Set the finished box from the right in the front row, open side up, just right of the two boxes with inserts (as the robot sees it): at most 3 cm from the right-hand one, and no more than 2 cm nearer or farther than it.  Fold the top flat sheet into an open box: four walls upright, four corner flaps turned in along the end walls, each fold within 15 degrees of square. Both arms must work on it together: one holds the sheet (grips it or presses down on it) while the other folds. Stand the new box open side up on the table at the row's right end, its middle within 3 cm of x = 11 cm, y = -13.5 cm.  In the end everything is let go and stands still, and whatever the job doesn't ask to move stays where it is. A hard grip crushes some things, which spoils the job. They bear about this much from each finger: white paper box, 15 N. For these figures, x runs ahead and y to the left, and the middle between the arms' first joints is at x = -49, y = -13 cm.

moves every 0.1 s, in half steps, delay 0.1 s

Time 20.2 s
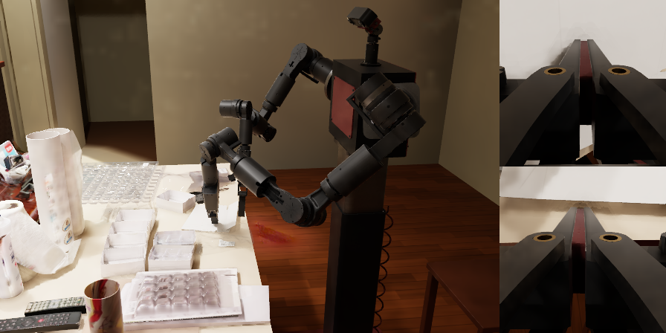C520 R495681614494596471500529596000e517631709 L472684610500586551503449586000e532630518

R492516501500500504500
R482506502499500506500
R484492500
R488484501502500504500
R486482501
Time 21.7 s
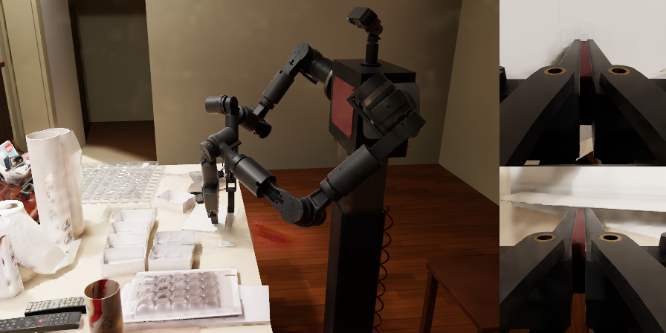C520 R486677614499596471501529596000e512626707 L472684610500586551503449586000e532630518

R508490521506500499500
R510492521506500501500
R506496525508500501500
R503498528510500501500
R501498530510502499500
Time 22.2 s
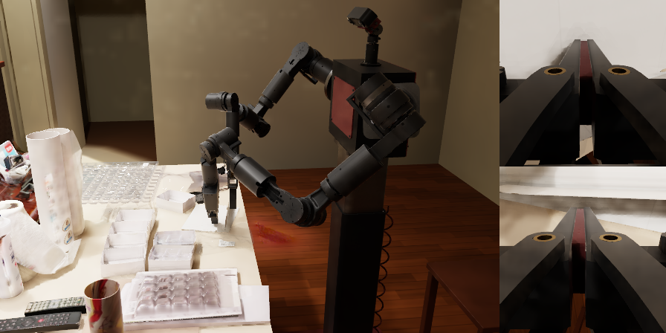C520 R487675619499597476501524597000e511625706 L472684610500586551503449586000e532630518

R501498530510500499500
R501498528510500501500
R501498528512500501500
R500500522508500499500
R500502522506500499500
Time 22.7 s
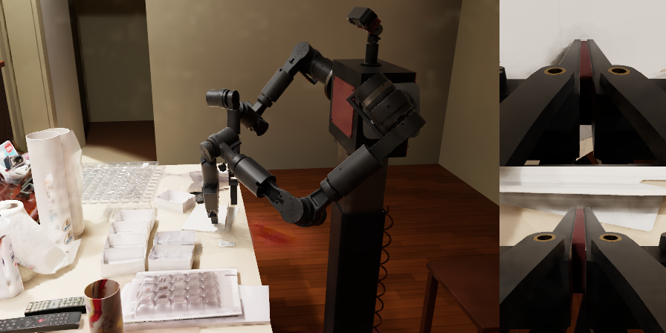C520 R488674626499599485501515599000e509623706 L472684610500586551503449586000e532630518

R499506526508500501500
R501506528508500501500
R501508528508500501500
R499508530508502499500
R499508530508502499500
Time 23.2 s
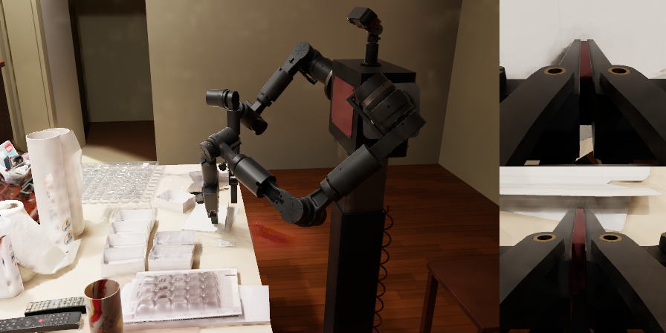C520 R488676633499600492501508600000e508623707 L472684610500586551503449586000e532630518

R501508530508500501500
R500506522
R500510518504500500500
R500516520
R500520522504500498500
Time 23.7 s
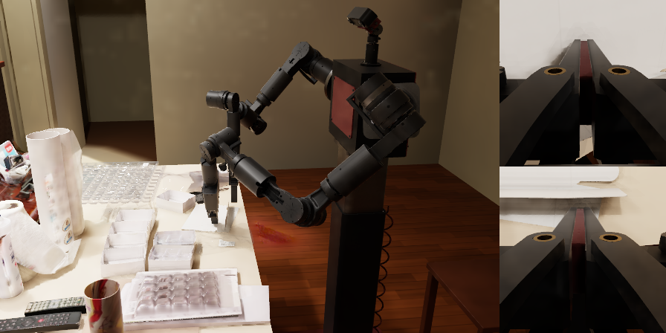C520 R488678639499600497501503600000e508623710 L472684610500586551503449586000e532630518

R500520524506500499500
R500516520
R497518512
R493520507
R483512504
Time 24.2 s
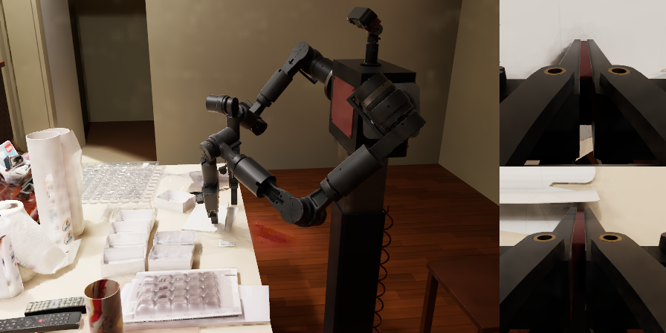C520 R487683643500600499501501600000e508625712 L472684610500586551503449586000e532630518

R474504503
R480500502
R480500500
R474500497
R482500498
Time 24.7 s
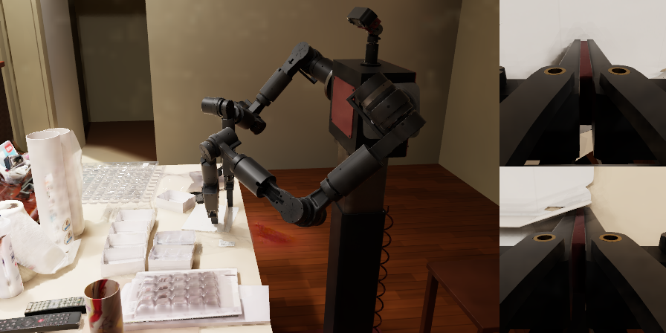C520 R483685644500600500500500600000e507624713 L471684610500586551503449586000e532630518

R485498492
R479498486
R483498486
R487500485
R488500481
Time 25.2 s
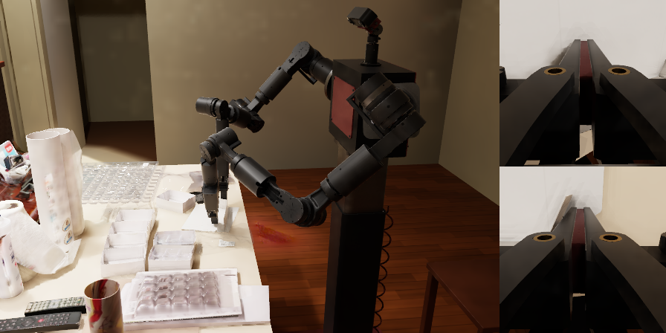C520 R478685641500600501501499600000e505621711 L471684610500586551503449586000e532630518

R483496492
R477490508
R479490512
R480488504498502500500
R478484496494502501500
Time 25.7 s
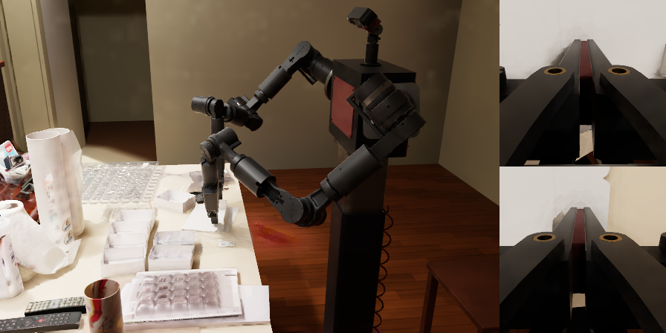C520 R473683641500600500501500600000e503619710 L471684610500586551503449586000e532630518

R477482494492500501500
R476482496492500499500
R476482496492500499500
R477482494492500501500
R477482494492502501500
